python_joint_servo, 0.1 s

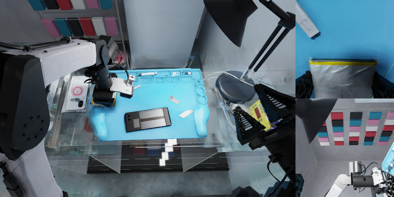R joints -44 15 15 0 -66 91, 219 -226 250, 93 37 0, -1 2 -100, 94. L joints -14 119 84 -55 0 79, 368 138 17, -1 1 -100, -100 6 1, 65. Camera 53 -8 572, 49 0 -87, -2 -100 -1
right.servo_j([-0.770, 0.269, 0.266, 0.002, -1.160, 1.593])
right.gripper.move(0.094)
left.servo_j([-0.245, 2.075, 1.466, -0.967, -0.007, 1.373])
left.gripper.move(0.065)

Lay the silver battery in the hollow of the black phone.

left.servo_j([-0.251, 2.065, 1.486, -0.995, -0.008, 1.368])
left.gripper.move(0.059)
